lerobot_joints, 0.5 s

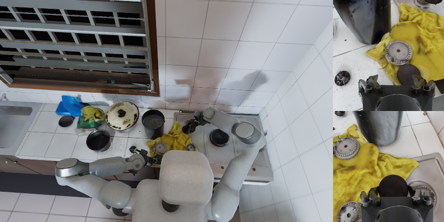R joints 49 61 -116 76 80 -12 -41, 576 -103 70, 8 44 -90, 98 -19 -1, 74. L joints -5 -20 69 -137 -105 26 -57, 347 150 62, 49 -19 -85, -37 -93 -1, 88. Camera -112 8 1351, 55 4 -83, 6 -100 0
{"right_j1.pos": 48.9, "right_j2.pos": 60.9, "right_j3.pos": -115.9, "right_j4.pos": 76.1, "right_j5.pos": 79.6, "right_j6.pos": -12.0, "right_j7.pos": -40.6, "right_grip.pos": 83, "left_j1.pos": -5.0, "left_j2.pos": -20.5, "left_j3.pos": 68.8, "left_j4.pos": -137.0, "left_j5.pos": -105.3, "left_j6.pos": 25.8, "left_j7.pos": -56.5, "left_grip.pos": 99}

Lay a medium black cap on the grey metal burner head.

{"right_j1.pos": 45.1, "right_j2.pos": 62.1, "right_j3.pos": -114.9, "right_j4.pos": 66.6, "right_j5.pos": 76.8, "right_j6.pos": -10.1, "right_j7.pos": -46.8, "right_grip.pos": 37, "left_j1.pos": -4.1, "left_j2.pos": -24.5, "left_j3.pos": 69.4, "left_j4.pos": -137.7, "left_j5.pos": -104.9, "left_j6.pos": 25.0, "left_j7.pos": -59.2, "left_grip.pos": 100}
